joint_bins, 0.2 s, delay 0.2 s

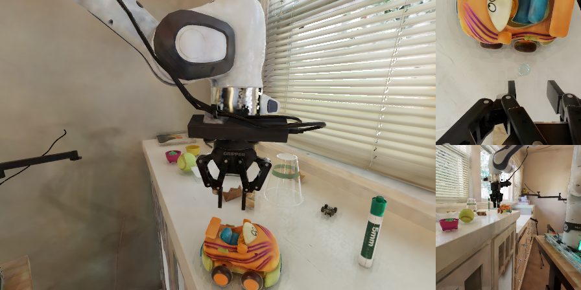R joints -28 -3 4 -130 -1 126 -62, 458 -211 58, -4 -1 -100, -64 77 2, 41. Camera 185 -462 281, 66 70 -28, 73 -69 -1

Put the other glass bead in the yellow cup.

128 128 128 128 128 128 127 119
